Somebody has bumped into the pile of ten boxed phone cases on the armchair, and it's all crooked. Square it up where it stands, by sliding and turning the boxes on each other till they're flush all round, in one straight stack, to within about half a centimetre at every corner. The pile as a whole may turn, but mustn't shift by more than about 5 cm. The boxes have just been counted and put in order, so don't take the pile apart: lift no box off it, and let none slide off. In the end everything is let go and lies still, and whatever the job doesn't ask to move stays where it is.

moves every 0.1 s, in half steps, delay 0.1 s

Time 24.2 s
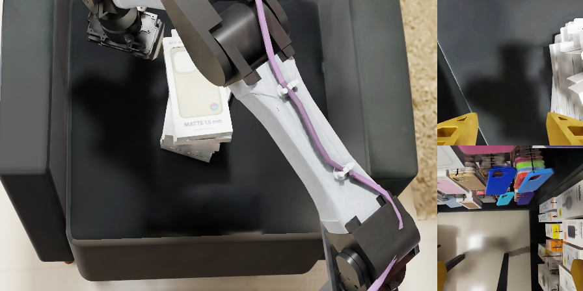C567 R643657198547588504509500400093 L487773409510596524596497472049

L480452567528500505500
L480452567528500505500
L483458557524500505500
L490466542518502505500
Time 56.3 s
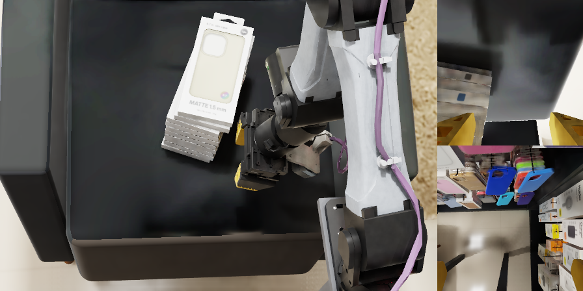C567 R643657198547588504509500400093 L531788365462592500498499400053

L484506499
L486508501
L486508501
L486510503
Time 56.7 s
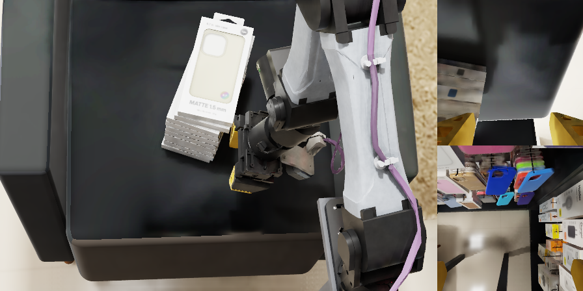C567 R643657198547588504509500400093 L529788364462592498499498400053

L486510505
L490510507
L493510512
L497510512
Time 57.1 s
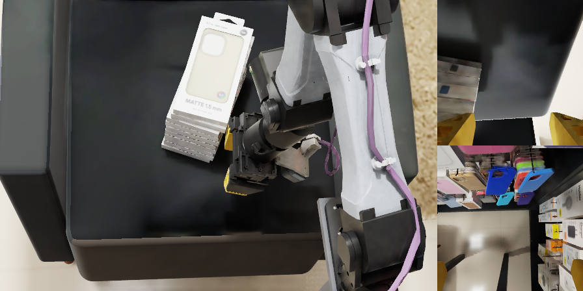C567 R643657198547588504509500400093 L527788363462592497499497400053

L499510512
L499510512
L499510512
L499510512
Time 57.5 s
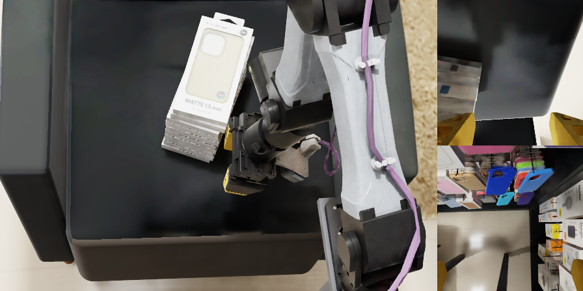C567 R643657198547588504509500400093 L527788363462592498499497400053

L499508510
L500504508
L500502506
L502500504
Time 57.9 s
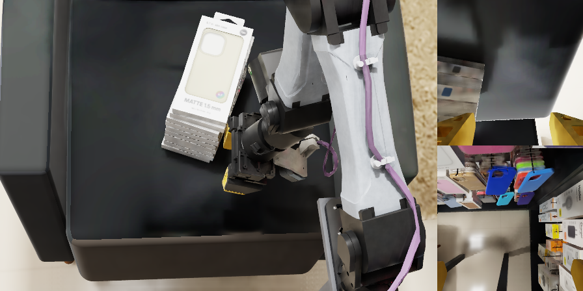C567 R643657198547588504509500400093 L526789364461592499499498400053

hold
hold
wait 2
L519520515500504498500
L535540528500510498500
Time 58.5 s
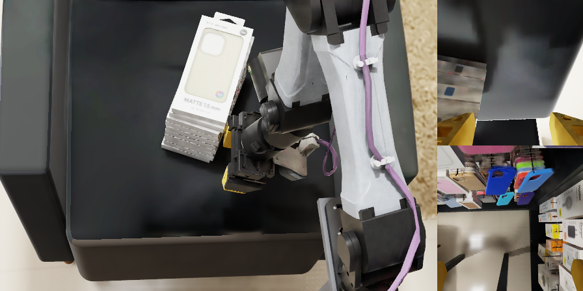C567 R643657198547588504509500400093 L526789365461592500498499400053

L550556539500512500500
L547542528500510500500
L536536538500510500514
L526536547500510500514
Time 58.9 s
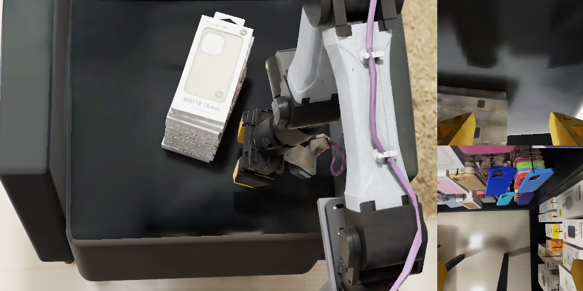C567 R643657198547588504509500400093 L533797371462592503490499401056

L518534545500508500508
L520532535494514500514
L523530527490520499513
L519528525488522499520
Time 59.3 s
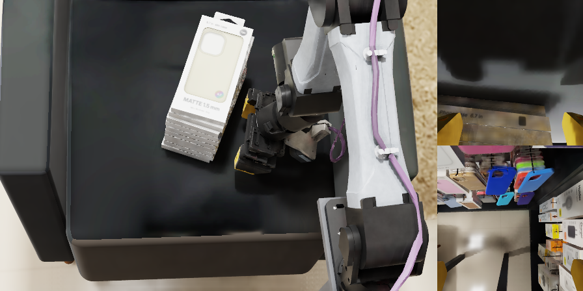C567 R643657198547588504509500400093 L534801382461592510485504401076

L515524523488524499514
L513518515488518499507
L512516509488512499500
L512516507488508497500
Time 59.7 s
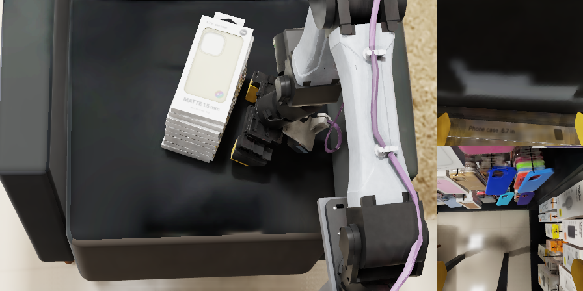C567 R643657198547588504509500400093 L534804389462591513477504403093

L512514505488506497500
L510512505488506497500
L510510503488504499500
L510510497488504499500
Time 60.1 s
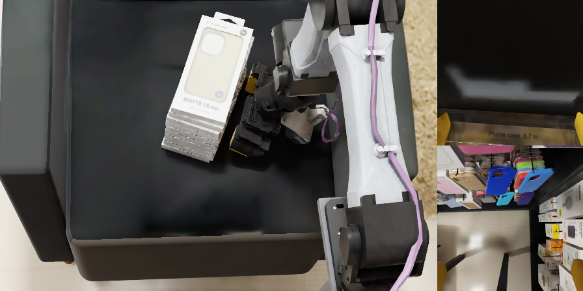C567 R643657198547588504509500400093 L534805394462592513475504403093

L510508493488504499500
L511508491488504499500
L508508492488504499500
L508506498488504499500
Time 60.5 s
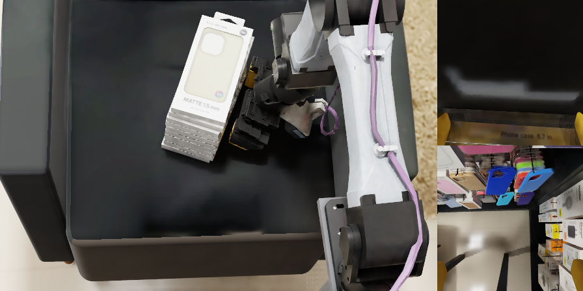C567 R643657198547588504509500400093 L534806396462592513475503403093

L508506496488504499500
L509506490490504499500
L509508482490502499500
L509508480490502499500
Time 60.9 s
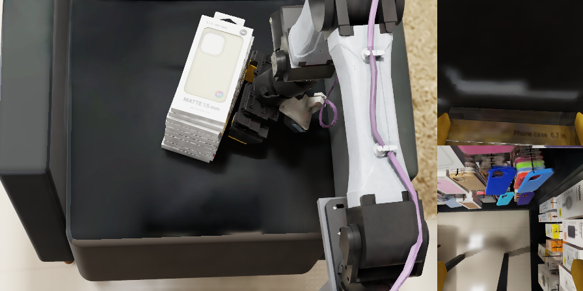C567 R643657198547588504509500400093 L534805398463592513475503403093

L509508480490502499500
L509508482490502499500
L509506482490502499500
L509506484492502500500
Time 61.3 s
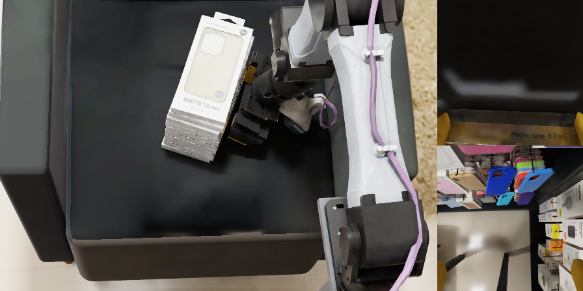C567 R643657198547588504509500400093 L534806398463592511475502403093

L507504488
L502502494
hold
hold
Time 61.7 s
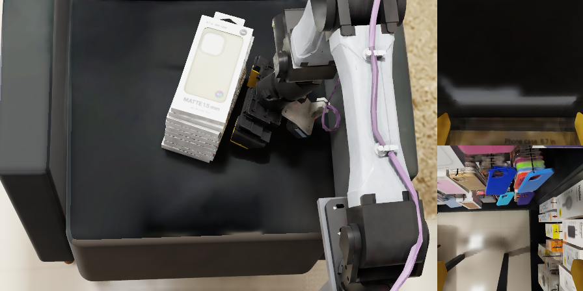C567 R643657198547588504509500400093 L535806396463593509474499404093

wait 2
L494500504
L488500505
L484500505
L482502505
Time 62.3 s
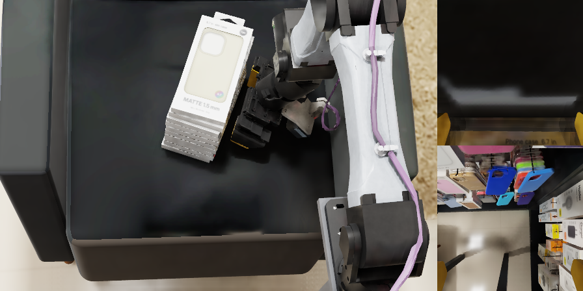C567 R643657198547588504509500400093 L535806396463593509473499404093

L480502503
L476502503
L476502503
L476502505
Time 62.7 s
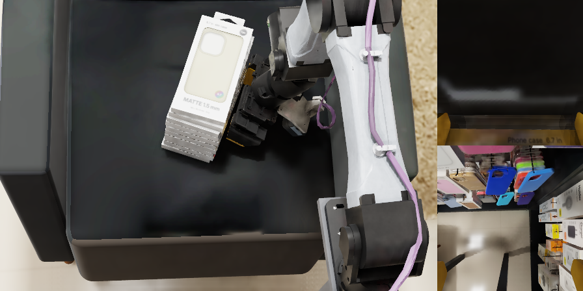C567 R643657198547588504509500400093 L533807397463592509473499404093

L474502507
L470502506
L472500507
L474498505
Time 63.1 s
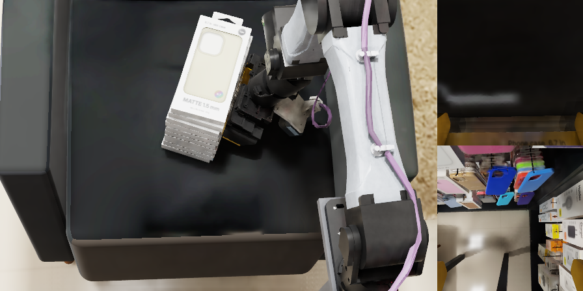C567 R643657198547588504509500400093 L532807398465593509471498404093

L478498503504494502500
L478498503504494502500
L478498503504494502500
L478498503504494502500
L480496503504496504500
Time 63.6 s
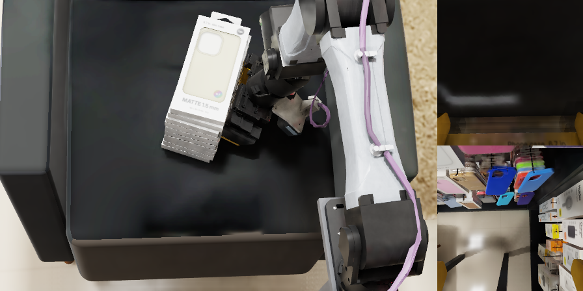C567 R643657198547588504509500400093 L532808398465593509471498404093

L484496503504496504500
L490496505
L492496506
L494496506
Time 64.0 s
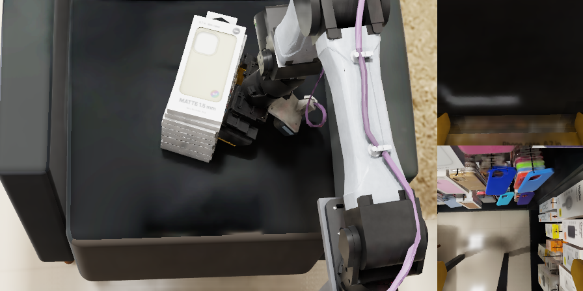C567 R643657198547588504509500400093 L530808397465593509472499404093

L494498504
L494498504
L496498504
L496498502
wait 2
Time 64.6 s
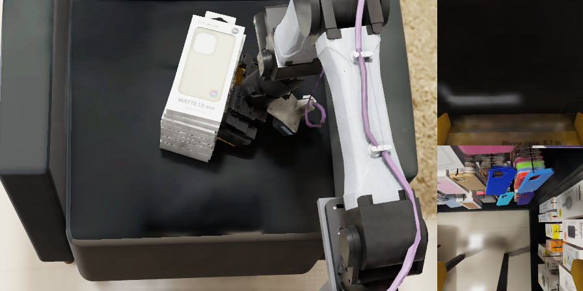C567 R643657198547588504509500400093 L530807398464593509473498404093

hold
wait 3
L514488503
L528474503
L534460510
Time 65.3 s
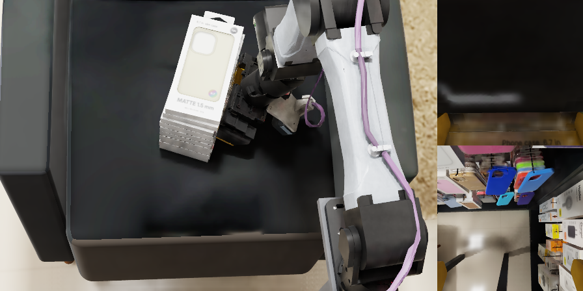C567 R643657198547588504509500400093 L529807398463593509473499404093

L537446516
L536434532500500496500
L538426540500498494500
L534430534498492492500
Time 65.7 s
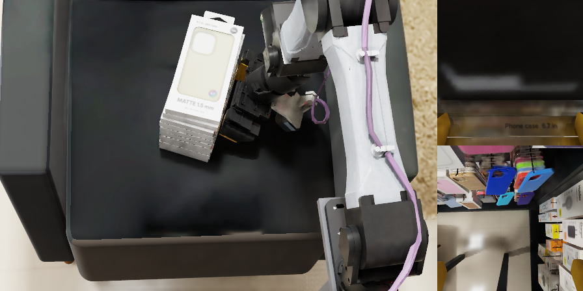C567 R643657198547588504509500400093 L530803399460591509475499403093

L530436530496488492500
L527440527494486492500
L522440531496484492500
L516438533498484492500
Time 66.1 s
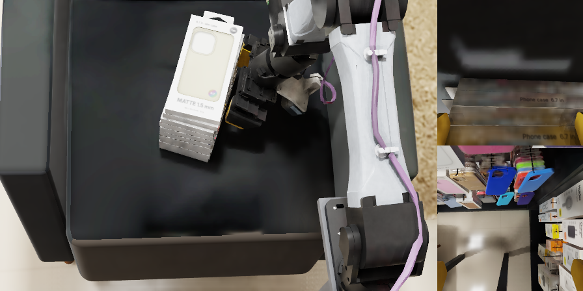C567 R643657198547588504509500400093 L531798402460591506482498402093

L514440531498482492500
L513444527500484492500
L511446527500484494500
L517454517498490492500
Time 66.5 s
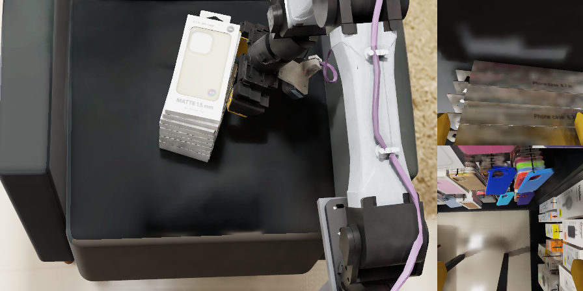C567 R643657198547588504509500400093 L530794405459591503491499400093

L519462511496494492500
L522466505496498492500
L522468507496500492500
L522468509498502492500
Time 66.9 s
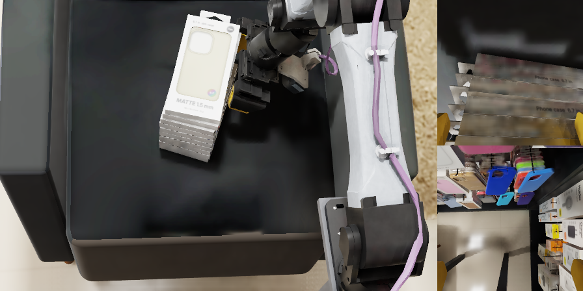C567 R643657198547588504509500400093 L529793406459591501495499400093

L521468511498502492500
L519470513500502492500
L518480507498502492500
L516494499498502492500
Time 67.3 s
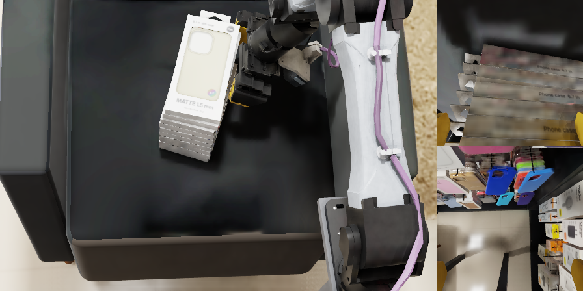C567 R643657198547588504509500400093 L529789407459591502496500400093

L514506495496502494500
L510508495
L506506496
L504506498
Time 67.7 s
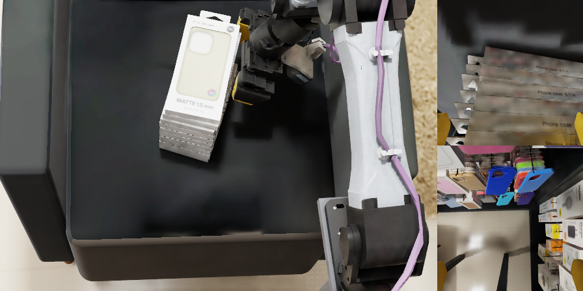C567 R643657198547588504509500400093 L531788407461592501495499400093

L500504498
L500504498
L500504498
L500504498
L500504498
L500504498
L500504498
L500504498
L500504498
L500504498
L500504498
L500504498
L496504500
L490504501
L490504501
L488504503
L492504504500500500488
L492504504500500500488
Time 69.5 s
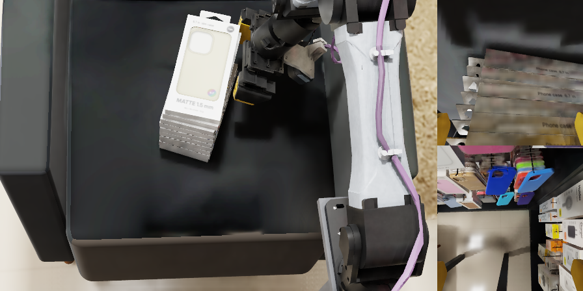C567 R643657198547588504509500400093 L531788407462592501495499400090

L492504504500500500493
L492504504
L494504502
L494506496
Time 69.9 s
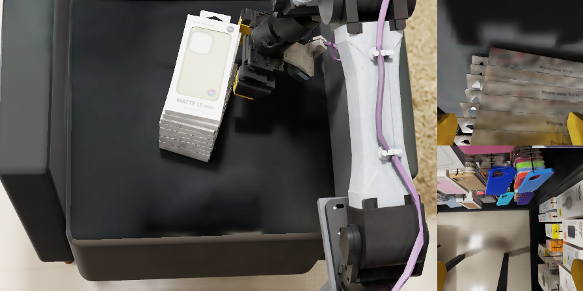C567 R643657198547588504509500400093 L531788408462592502495500400081

L494508492498502500489
L496508492498502500489
L500506494498502500494
L502504494
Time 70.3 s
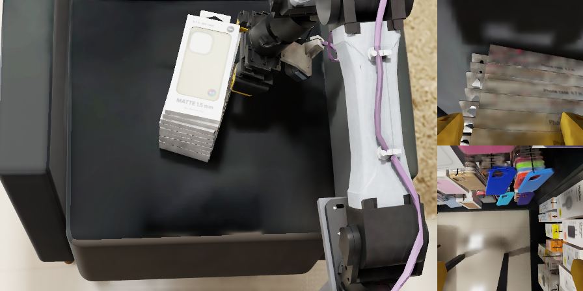C567 R643657198547588504509500400093 L530788408461592502495499400071

L502504496
L502502496
L502502496498500500490
L502500498498500500490
L502500496498500500494
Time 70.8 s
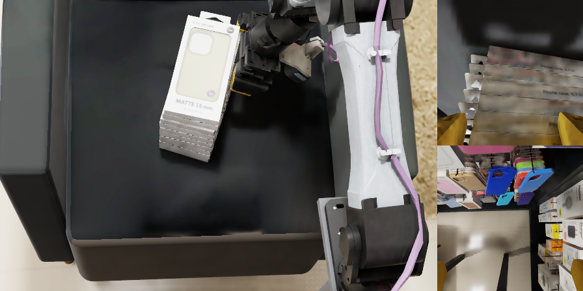C567 R643657198547588504509500400093 L530789408462592502494499400064

L502500496
L502502496
L502502496
L502502496
L502502496
L500502496
L500500496
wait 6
L500500498500498500494
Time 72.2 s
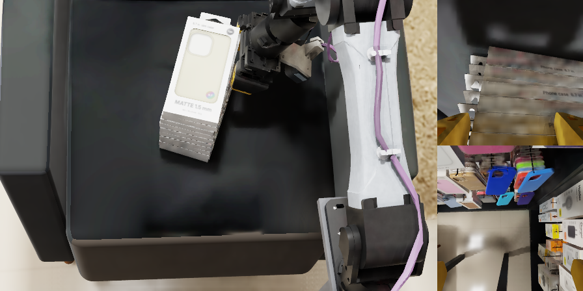C567 R643657198547588504509500400093 L530789408462592501494499400061

L500500498500498500494
hold
L500502494
L500500494
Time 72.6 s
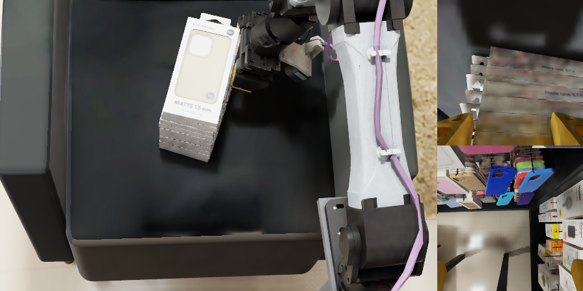C567 R643657198547588504509500400093 L530789408462592502494499400055

L500500494
L498500494
L498502494
L500500494
L500502494
L500502496
L498502494
L500500494
L500500496
L500500496
L498500496
L498500496
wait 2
L500500498498502500514
L500500498498502500514
L500498504500502500508
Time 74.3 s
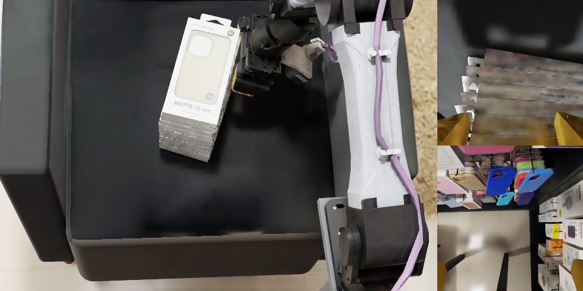C567 R643657198547588504509500400093 L531789407462593500495498400065

L497496512
L497496512
L497496512
L507496514504504500513
L513498517504506500513
